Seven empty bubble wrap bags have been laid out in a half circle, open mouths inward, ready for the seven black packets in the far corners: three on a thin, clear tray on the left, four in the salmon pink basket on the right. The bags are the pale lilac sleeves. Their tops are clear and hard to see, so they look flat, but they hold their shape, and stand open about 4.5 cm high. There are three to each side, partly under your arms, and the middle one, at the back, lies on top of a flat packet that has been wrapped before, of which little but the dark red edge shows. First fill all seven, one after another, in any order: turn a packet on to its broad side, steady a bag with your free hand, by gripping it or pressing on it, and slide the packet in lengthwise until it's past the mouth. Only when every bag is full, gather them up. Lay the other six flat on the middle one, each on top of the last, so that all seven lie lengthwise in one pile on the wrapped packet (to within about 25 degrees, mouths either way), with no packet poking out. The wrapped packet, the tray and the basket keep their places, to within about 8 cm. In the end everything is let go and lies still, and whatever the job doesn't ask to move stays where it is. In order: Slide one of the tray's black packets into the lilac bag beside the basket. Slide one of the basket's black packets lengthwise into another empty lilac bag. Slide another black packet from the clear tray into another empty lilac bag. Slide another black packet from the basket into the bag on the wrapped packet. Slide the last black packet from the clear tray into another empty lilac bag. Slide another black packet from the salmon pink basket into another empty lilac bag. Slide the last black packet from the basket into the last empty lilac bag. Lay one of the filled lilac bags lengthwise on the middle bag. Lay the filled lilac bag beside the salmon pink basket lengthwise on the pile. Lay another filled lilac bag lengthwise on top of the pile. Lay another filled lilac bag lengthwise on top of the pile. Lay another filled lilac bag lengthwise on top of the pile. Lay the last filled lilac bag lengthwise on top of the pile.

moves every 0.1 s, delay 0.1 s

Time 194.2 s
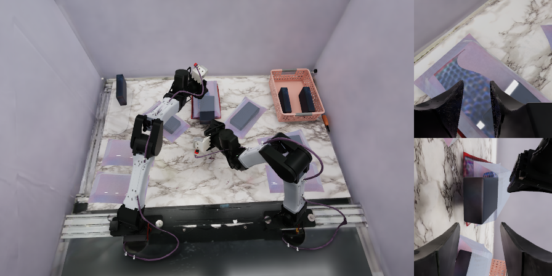C561 R507722390442529576497406534053 L501718444565532569572502431033

R494501504 L497516495494499502500
R495502503 L498516495494499502500
R495502503 L499516495494500502500
R495503503 L498516495494499502500
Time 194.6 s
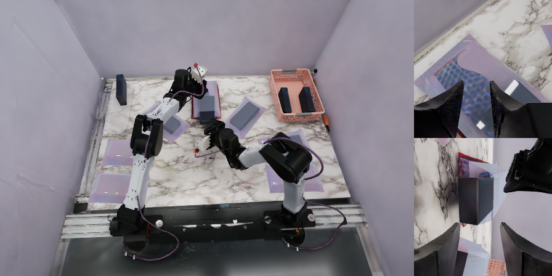C561 R507721391442528576497405532053 L501718444565532569572502431033

R495503503 L497516495494499502500
R496502502 L498516495494500502500
R498500501 L497516495494499503500
L498516495494500503500
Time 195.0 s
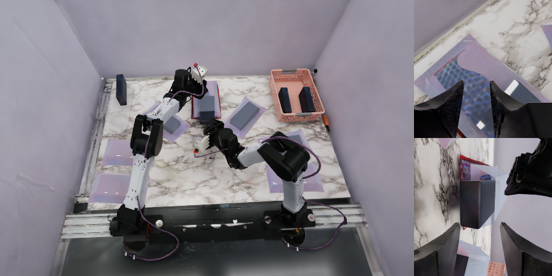C561 R506722391441528576496405532053 L501718444565532569572502431033

L498516495494500502500
L497516495494499502500
L498516495494499502500
R500502507499500500500 L498516495494500502500
R499504514 L497516495494499502500
R499502522500499501500 L497516495494499502500
